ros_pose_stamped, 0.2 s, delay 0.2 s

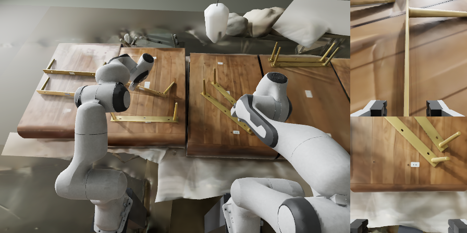R 336 -318 305, 0 2 -100, 0 -100 -2, 78. L 744 312 66, 14 39 -91, 94 -34 0, 38. Camera -182 4 1112, 54 3 -84, 5 -100 0
right_pose: {position: {x: 0.3360, y: -0.3175, z: 0.3053}, orientation: {x: -1.000, y: 0.002, z: -0.001, w: 0.011}}
right_gripper: {position: 0.0777}
left_pose: {position: {x: 0.7436, y: 0.3122, z: 0.0662}, orientation: {x: -0.800, y: -0.560, z: -0.175, w: 0.124}}
left_gripper: {position: 0.0384}

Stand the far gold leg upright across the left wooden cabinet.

left_pose: {position: {x: 0.7446, y: 0.3138, z: 0.0458}, orientation: {x: -0.799, y: -0.560, z: -0.177, w: 0.126}}
left_gripper: {position: 0.0400}
